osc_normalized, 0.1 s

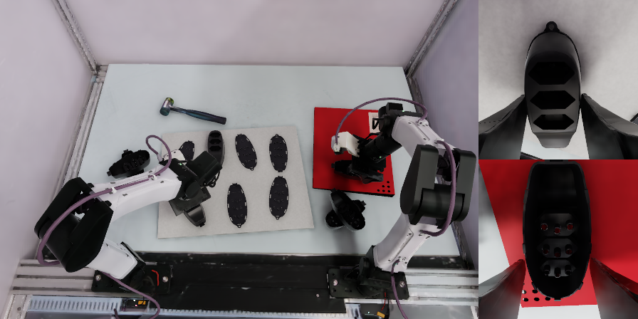R 318 -337 44, 5 30 -95, 99 -16 0, 68. L 208 172 36, 34 21 -92, 53 -85 0, 53. Camera -160 21 945, 49 1 -87, 2 -100 0

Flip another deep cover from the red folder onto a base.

[0.000, 0.000, 0.000, 0.000, 0.000, 0.000, -0.43, -0.001, 0.001, 0.026, 0.000, 0.000, 0.000, 0.55]
